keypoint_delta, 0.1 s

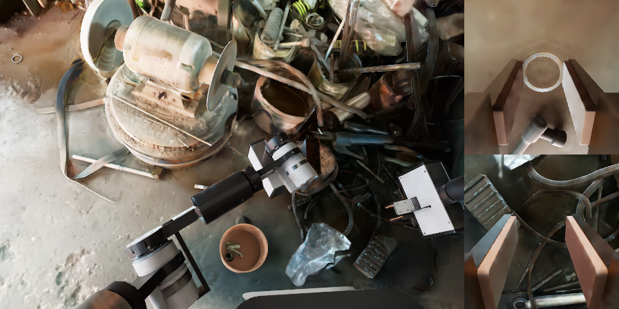R 427 728 151, -12 99 -2, -22 -1 98, 28. L 135 906 276, 1 100 0, 43 -1 -90, 24. Camera 950, 5 93 38, 100 -5 0

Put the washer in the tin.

R500500500499500504501500496 L500477492498500497515501492
